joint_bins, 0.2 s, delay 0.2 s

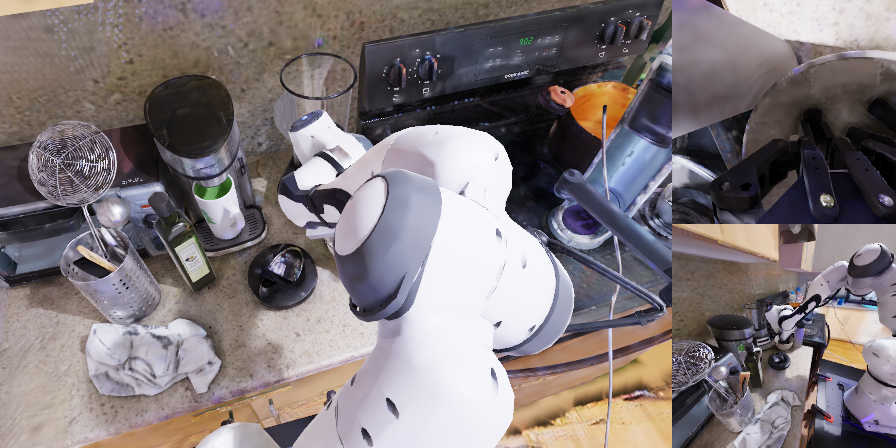R joints 108 -41 -127 -114 -63 111 45, 467 -300 29, -29 -32 -90, 43 80 -42, 14. Camera -12 -60 832, 57 -18 -80, -31 -95 0

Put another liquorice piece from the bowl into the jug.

109 142 148 124 144 132 112 1
